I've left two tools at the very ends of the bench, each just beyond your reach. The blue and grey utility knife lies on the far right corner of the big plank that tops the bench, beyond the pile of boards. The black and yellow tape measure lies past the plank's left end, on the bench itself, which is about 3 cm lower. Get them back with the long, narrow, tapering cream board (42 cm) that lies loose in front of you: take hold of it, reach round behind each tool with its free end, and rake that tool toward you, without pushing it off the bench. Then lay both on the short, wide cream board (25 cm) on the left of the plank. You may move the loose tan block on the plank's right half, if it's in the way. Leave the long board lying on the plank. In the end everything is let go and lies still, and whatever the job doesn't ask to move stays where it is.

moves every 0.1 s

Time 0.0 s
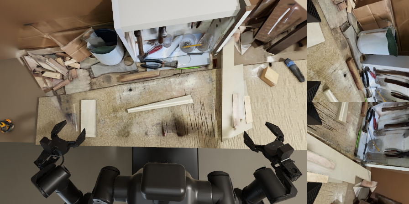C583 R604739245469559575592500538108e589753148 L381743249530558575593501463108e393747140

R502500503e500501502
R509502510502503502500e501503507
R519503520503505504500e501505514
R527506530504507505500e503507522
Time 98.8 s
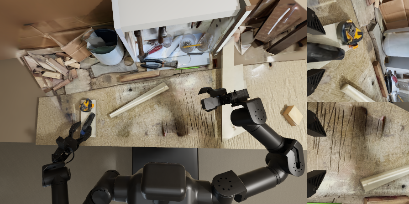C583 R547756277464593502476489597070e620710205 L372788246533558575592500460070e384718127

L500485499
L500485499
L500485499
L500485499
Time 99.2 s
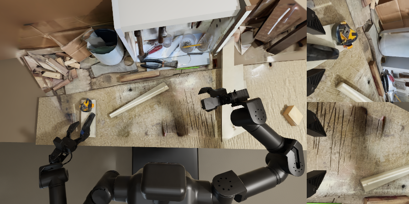C583 R547756277464593502476489597070e620710205 L372781246533558575592500460070e384714126

L500485499
L500485499
L500485499
L500485499
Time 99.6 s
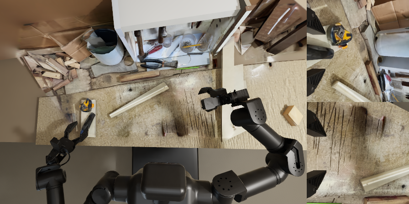C583 R547756277464593502476489597070e620710205 L372775246533558575592500460070e384712125

L500485499
L500485499
L500485499
L500486499
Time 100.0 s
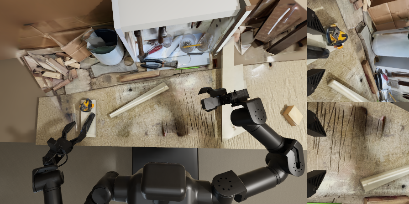C583 R547756277464593502476489597070e620710205 L372769246533558575592500460070e385709124

L500492499
L500497499
hold
hold
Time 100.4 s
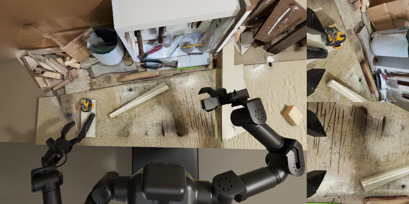C583 R547756277464593502476489597070e620710205 L372767246533558575592500460070e385708123

hold
hold
hold
hold
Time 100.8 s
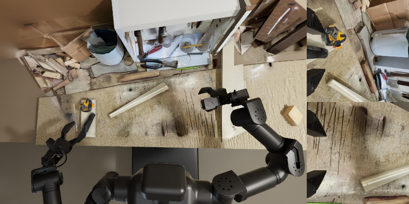C583 R547756277464593502476489597070e620710205 L372767245533558575592500460070e385708123

hold
hold
hold
hold
